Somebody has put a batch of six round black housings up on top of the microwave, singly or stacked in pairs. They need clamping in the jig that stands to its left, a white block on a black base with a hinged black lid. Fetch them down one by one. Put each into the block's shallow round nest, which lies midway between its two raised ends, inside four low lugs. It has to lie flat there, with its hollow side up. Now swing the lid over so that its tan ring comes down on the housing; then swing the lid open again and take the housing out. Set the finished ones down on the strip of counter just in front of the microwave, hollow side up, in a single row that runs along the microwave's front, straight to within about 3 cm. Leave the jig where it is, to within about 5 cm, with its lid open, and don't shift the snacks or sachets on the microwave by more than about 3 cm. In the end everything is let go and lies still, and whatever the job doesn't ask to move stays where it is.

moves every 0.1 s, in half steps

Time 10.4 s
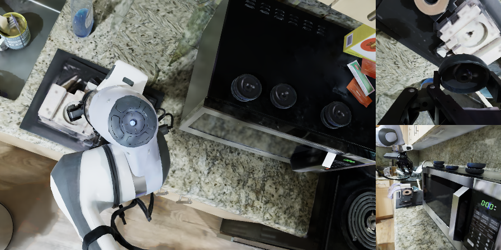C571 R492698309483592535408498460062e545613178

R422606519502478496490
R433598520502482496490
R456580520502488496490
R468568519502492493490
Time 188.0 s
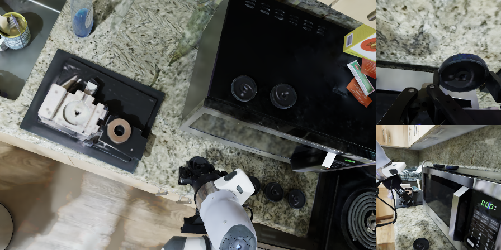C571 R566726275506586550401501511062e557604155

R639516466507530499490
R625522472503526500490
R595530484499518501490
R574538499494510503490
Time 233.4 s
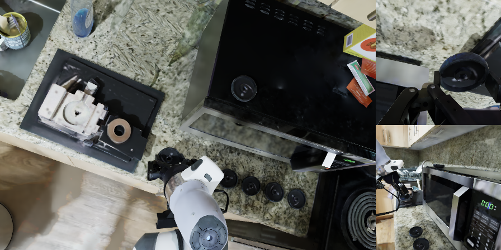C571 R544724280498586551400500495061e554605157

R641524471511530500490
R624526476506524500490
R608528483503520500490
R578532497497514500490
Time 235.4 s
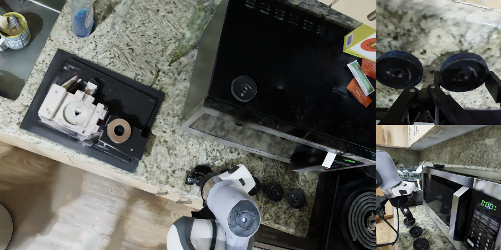C571 R572747273504594534401500512061e561609171

R507498521
R504496521
R504496521
R504496521
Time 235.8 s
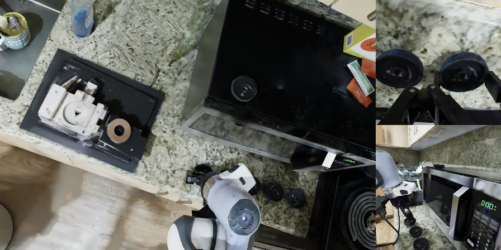C571 R572747274504594534401500512061e561609171

R504496518
R504498513
R503500506
hold
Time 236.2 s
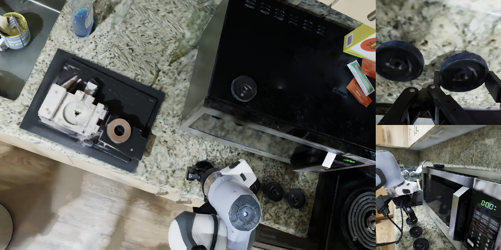C571 R573746276504594534401500511061e562610172

hold
hold
hold
hold
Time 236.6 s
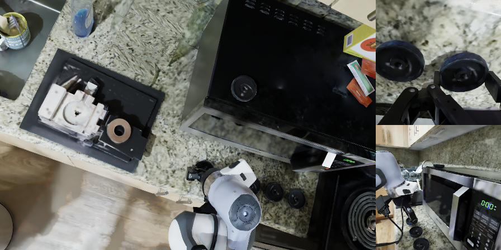C571 R573747276504594534401501510061e562610173

R499498499500500500514
R499498499500500500511
R499498499500500500511
R500498497500500500505
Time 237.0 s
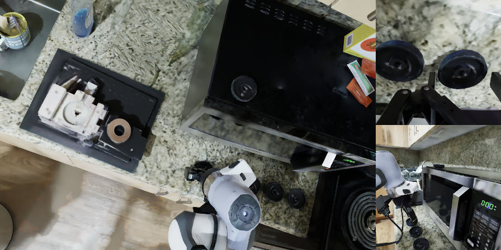C571 R573747276504594534401501510072e562610172

hold
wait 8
R499484493
R497468489
R495440480
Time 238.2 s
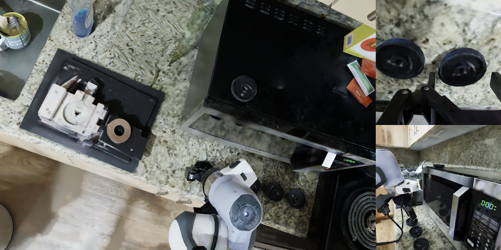C571 R573744275504594534401501510072e561609170

R494416473
R489386471501502501500
R485364473501504501500
R484342477501506501500
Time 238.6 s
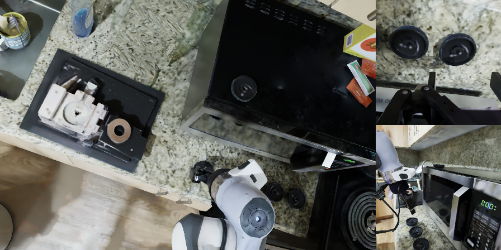C571 R573729273505594533401501511072e557605157

R481330483501508501500
R480322491501510501500
R479320498503510503500
R480322502501512504500
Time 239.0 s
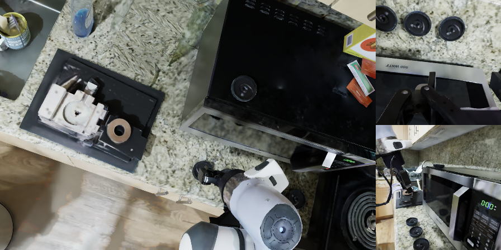C571 R571702270506594534401502513072e553603138

R479326507501512504500
R480328511501512504500
R478330515501512504500
R484340535500514503500
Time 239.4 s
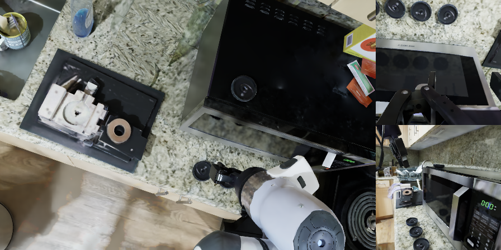C571 R570675269507594534401501517072e550604129

R489352555500514503500
R501400593499512501500
R514444628499512501500
R526496652496510501500
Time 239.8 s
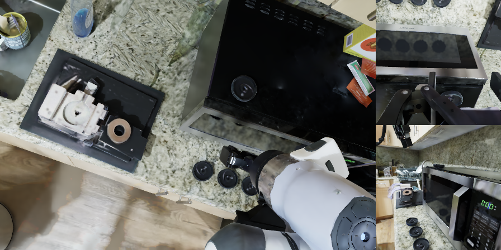C571 R569656277507593536402500520072e551604134

R532530663494510500500
R533546665494508500500
R532546663497508500500
R529538649500508500500
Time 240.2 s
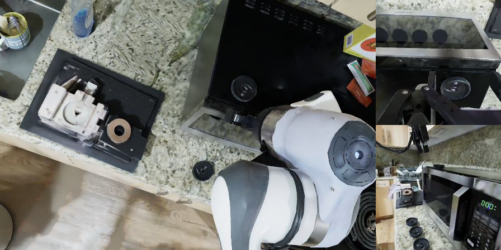C571 R573662295507594533402500522072e556604153

R525530636501508499500
R520522611501506499500
R515516591503506500500
R508512564503506500500
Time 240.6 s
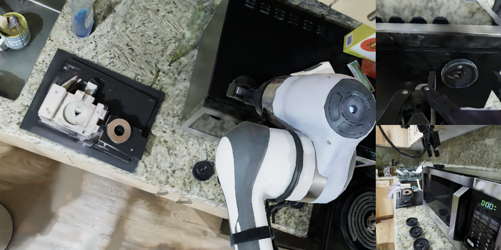C571 R575664307508594533403500523072e559607165

R506508544501506499500
R504506533
R502508526
R501510524
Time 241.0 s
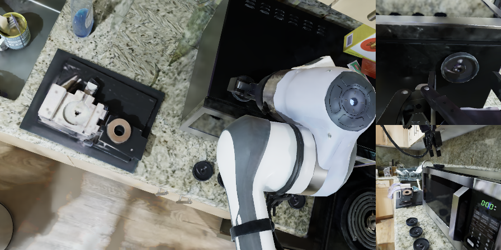C571 R576664309508594533403500523072e560608168

R502512523
R502512520
R504508516
R504504510
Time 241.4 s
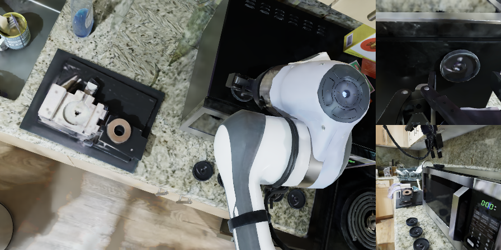C571 R576666312509594533403501525072e560609170

R503498503
R500496500
R499496496
R497498494
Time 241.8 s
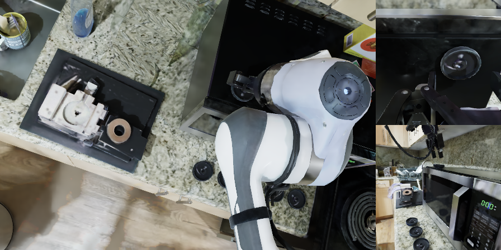C571 R576665313509594533403500525072e561609171

R497500494
R500500494
R500500494
R500500494
R500500494
R500500494
R500500494
R500500494
R500502497
R500502497
hold
